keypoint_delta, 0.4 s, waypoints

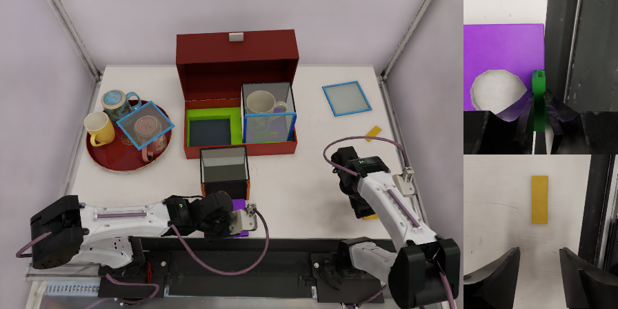R 375 879 322, 65 76 5, 8 -1 -100, 46. L -29 931 259, 55 83 6, 8 2 -100, 12. Camera 981, -1 87 49, 100 1 0

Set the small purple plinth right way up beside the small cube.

R500500500500501505500501496 L505494519506495508508496484
